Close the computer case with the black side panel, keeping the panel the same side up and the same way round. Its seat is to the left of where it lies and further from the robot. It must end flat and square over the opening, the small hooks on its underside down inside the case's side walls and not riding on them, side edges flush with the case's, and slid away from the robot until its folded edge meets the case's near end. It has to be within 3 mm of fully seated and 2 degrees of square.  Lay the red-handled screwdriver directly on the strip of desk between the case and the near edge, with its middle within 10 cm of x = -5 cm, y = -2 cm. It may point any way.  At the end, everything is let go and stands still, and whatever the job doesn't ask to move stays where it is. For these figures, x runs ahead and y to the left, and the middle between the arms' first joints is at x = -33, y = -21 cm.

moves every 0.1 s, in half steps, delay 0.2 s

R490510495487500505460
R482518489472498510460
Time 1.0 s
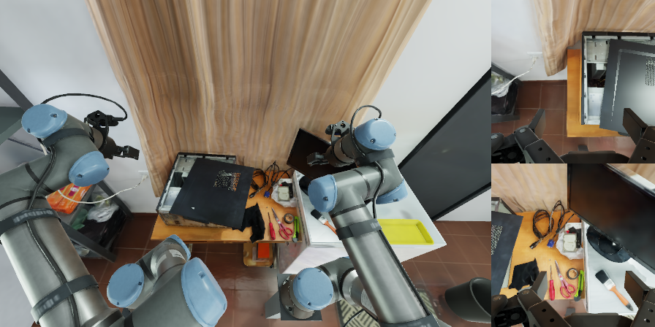C548 R577631377501588547600501497088 L390628380500589546600500499088

R466534482448500522460
R456542477435502531468
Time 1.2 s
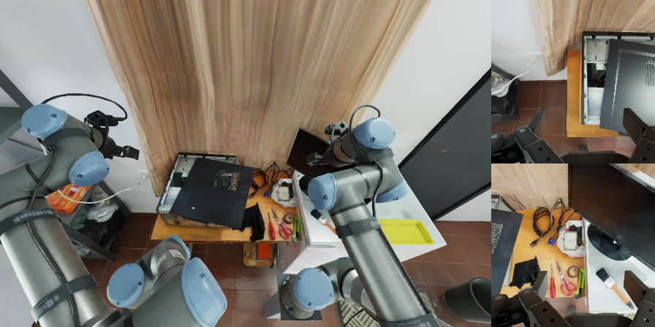C548 R576632377499591542600502497077 L390628380500589546600500499088

R446554472427506545484
R443556471427510551491
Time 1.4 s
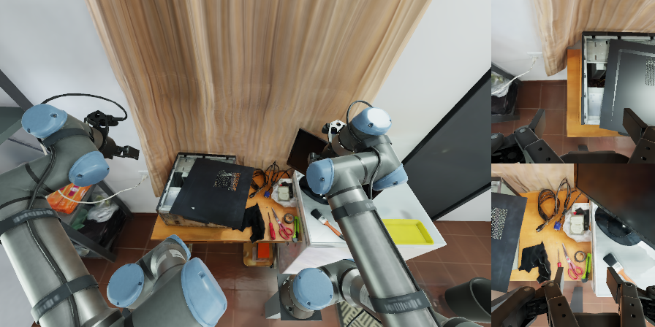C548 R573635375492596526600509497049 L390628380500589546600500499088

R443558471431518558500
R442558474434522561500
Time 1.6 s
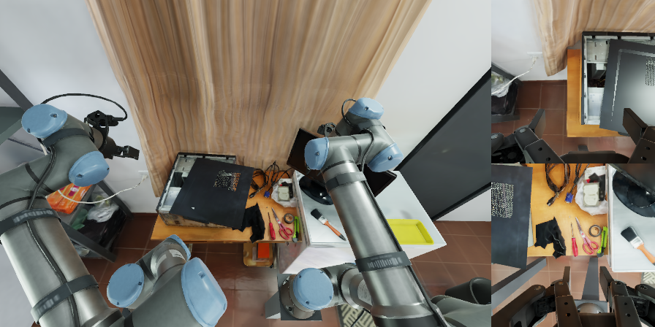C548 R568641372478598503597522491036 L390628380500589546600500499088

R442560474442528565500
R440564474445532568500
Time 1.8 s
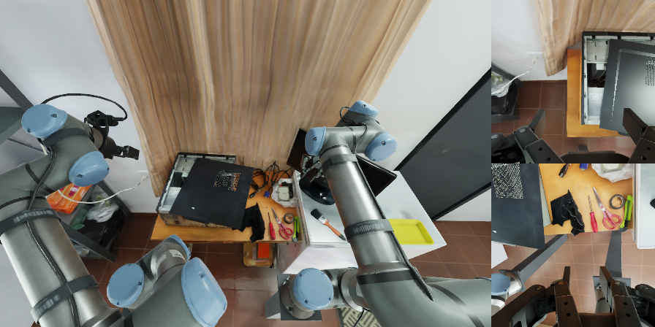C548 R562646369460590484591536479036 L390628380500589546600500499088

R440568474452540570500
R440572474457544572500
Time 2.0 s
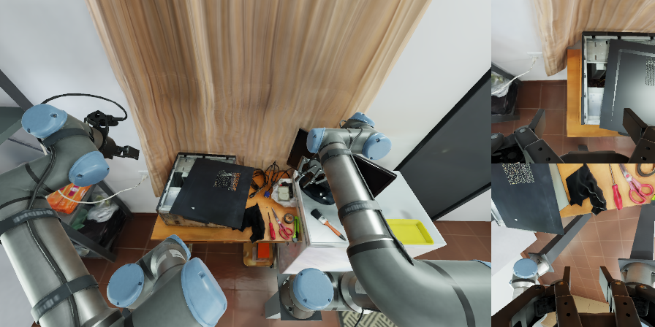C548 R557652367441576472579549463036 L390628380500589546600500499088

R438580473467550571500
R436586474472554571500
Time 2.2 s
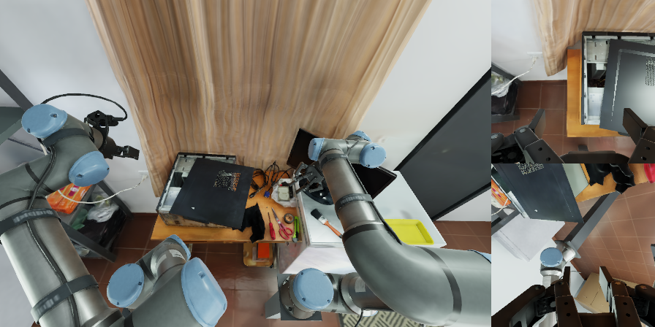C548 R551658364422555471561557445036 L390628380500589546600500499088

R431594473482556563500
R432602475488558557500
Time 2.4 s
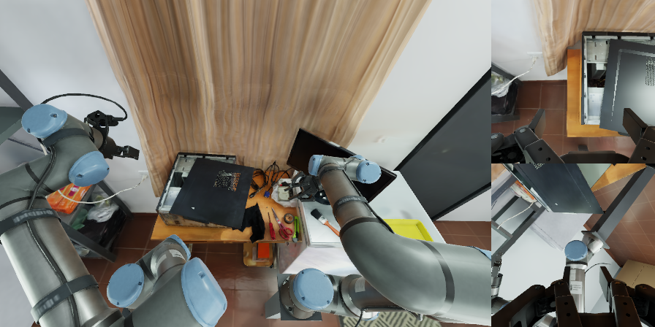C548 R545666362408533480537562431036 L390628380500589546600500499088

R429608472501554540500
R431612473508550529500
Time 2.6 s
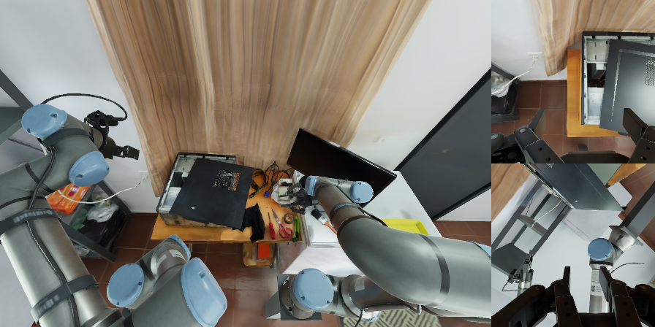C548 R539674359401512497510563423036 L390628380500589546600500499088

R427614472528538507500
R427614472542530492500
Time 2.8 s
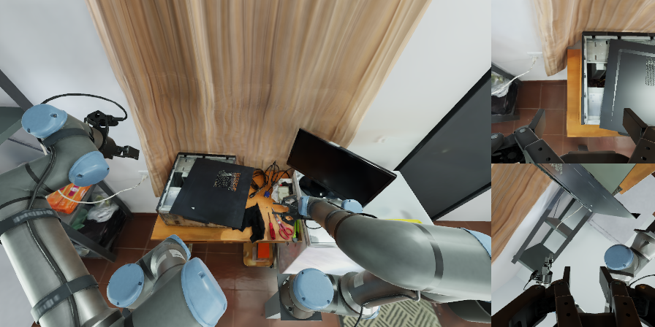C548 R532685357401499515488563423036 L390628380500589546600500499088

R426606475565516475500
R429594478578508469500
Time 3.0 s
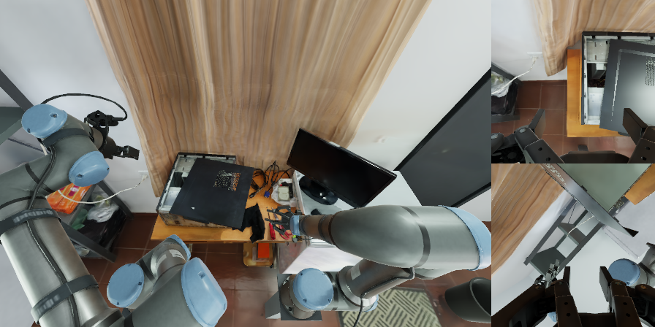C548 R525695354404495526478569431036 L390628380500589546600500499088

R438566486586498466500
R448546491582494469500
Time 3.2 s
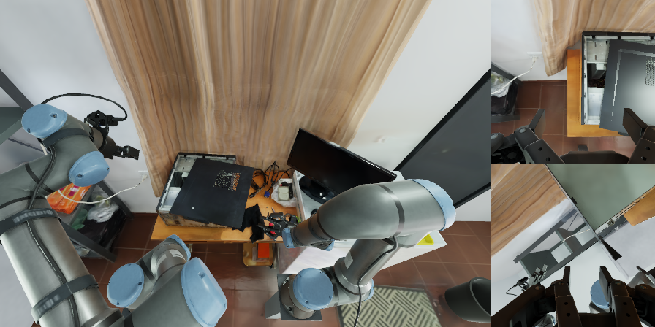C548 R519705352405497530481584449036 L390628380500589546600500499088

R467522497563492480500
R477512500546494486500
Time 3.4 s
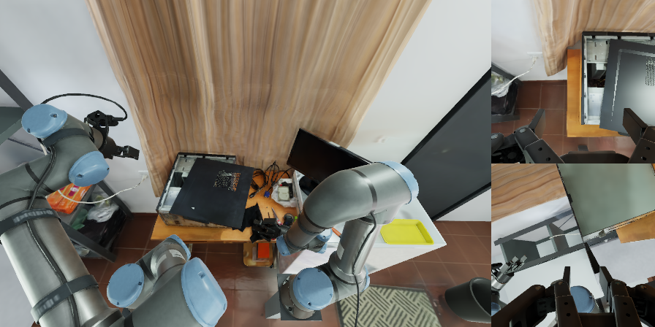C548 R513711351404500529492596474036 L390628380500589546600500499088

R490504501521498495500
R494500500509498497500
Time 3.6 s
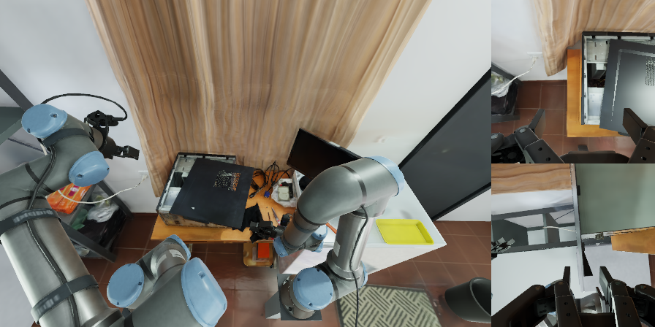C548 R510713350404500527498600493036 L390628380500589546600500499088

hold
hold
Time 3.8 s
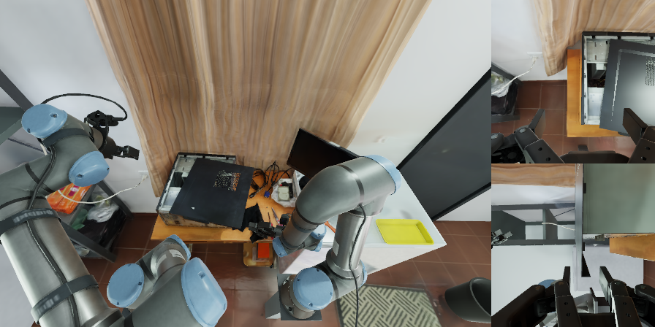C548 R509713350404500526500600500036 L390628380500589546600500499088

hold
hold
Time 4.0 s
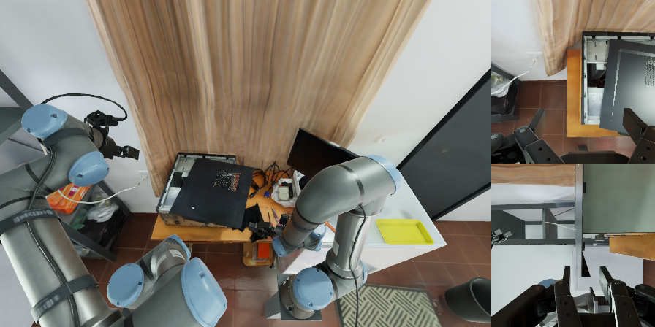C548 R509713350403500526500600499036 L390628380500589546600500499088

R485500505
R469500509
R449498511
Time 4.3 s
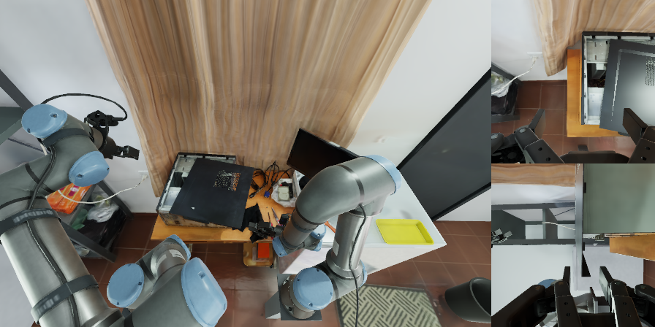C548 R509713350403500526500600500036 L390628380500589546600500499088

R441498514
R439498513
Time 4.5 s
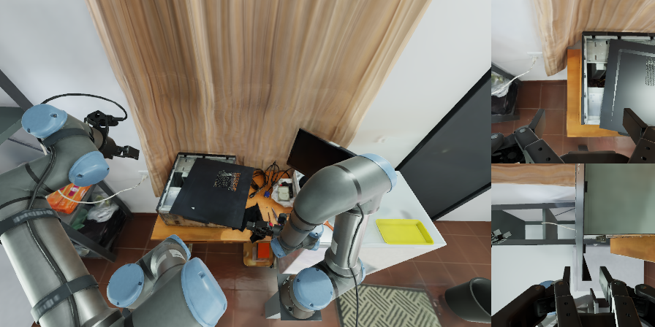C548 R505713351403500526500600500036 L390628380500589546600500499088

R445500513
R455500511
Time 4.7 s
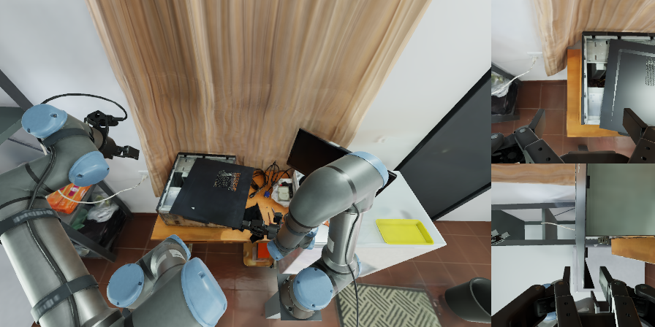C548 R500713353403500526500600500036 L390628380500589546600500499088

R463500511
R479500505
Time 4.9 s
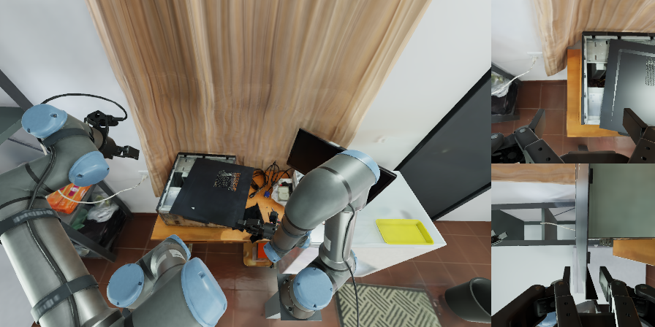C548 R495713354403500526500600500036 L390628380500589546600500499088

R492502501
hold
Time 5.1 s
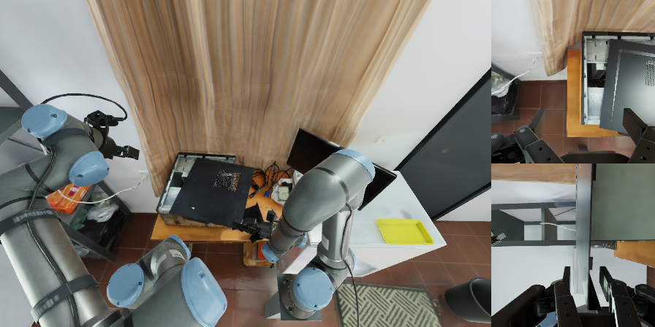C548 R492713355403500526500600500036 L390628380500589546600500499088

hold
hold
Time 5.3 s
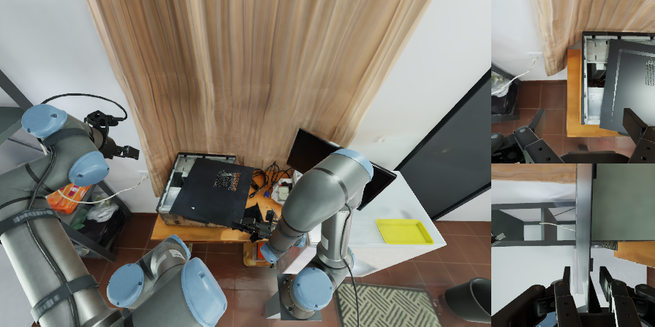C548 R492713355403500526500600500036 L390628380500589546600500499088

hold
R500500500500500500464
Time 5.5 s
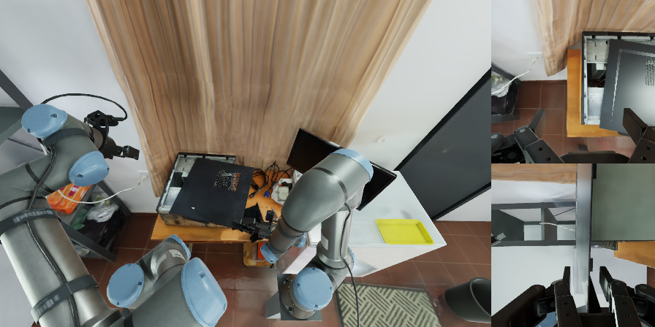C548 R492713355403500526500600500036 L390628380500589546600500499088

R500500500500500500464
R500502500500500500466
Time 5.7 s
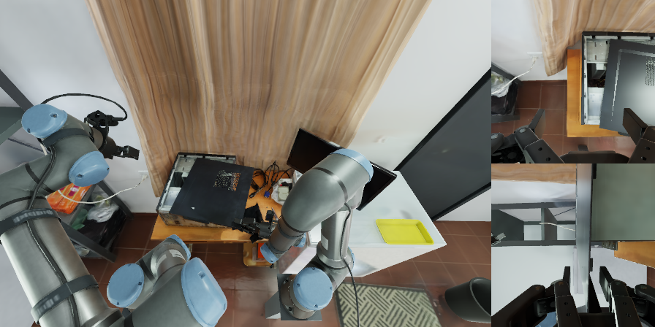C548 R492713355403500526500600500035 L390628380500589546600500499088

R500502500500500500483
R502498499
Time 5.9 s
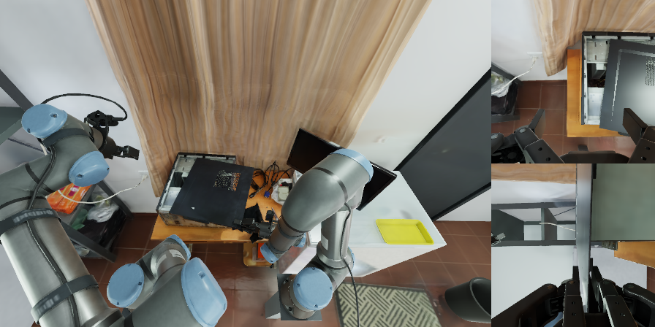C548 R492713355403500526500600500010 L390628380500589546600500499088

R500498500
R498480501498500507500
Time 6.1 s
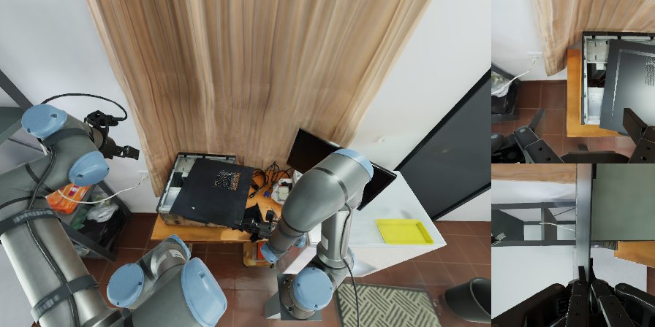C548 R492713355403500526500600500004 L390628380500589546600500499088

R493464505498500518497
R474456517496490520497
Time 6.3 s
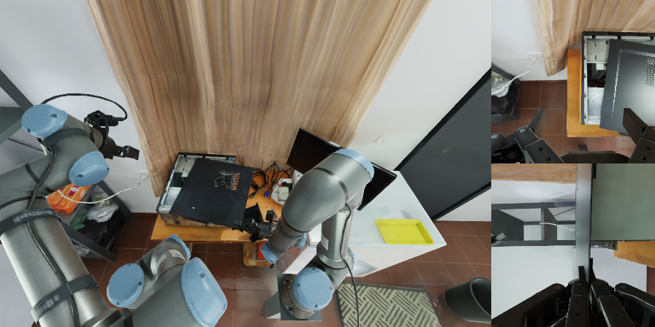C548 R492712355403500526500600500004 L390628380500589546600500499088

R457466530497480516497
R449476537501474508497
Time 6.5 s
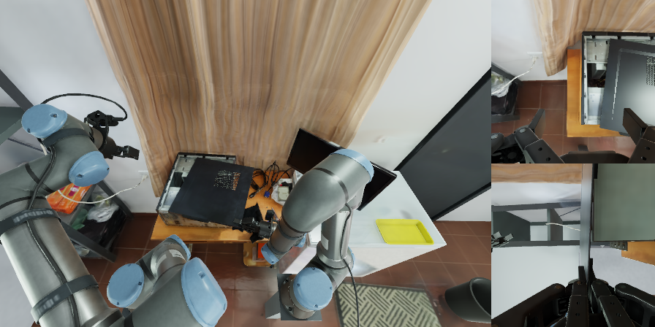C548 R491709355403495525494600498004 L390628380500589546600500499088

R456488532503476503496
R475494519503486501496
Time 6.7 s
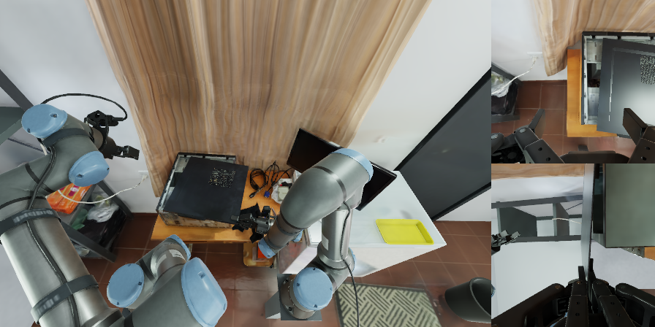C548 R487706358402491518490599497005 L390628380500589546600500499088

R490498508503494501495
R499498503
